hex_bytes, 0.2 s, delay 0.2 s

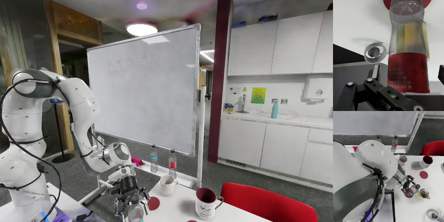R -120 536 443, 41 59 -70, 85 3 52, 88. Camera 668, 0 20 98, 100 0 0

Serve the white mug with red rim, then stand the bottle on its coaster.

85084A64C7B67F17CB004
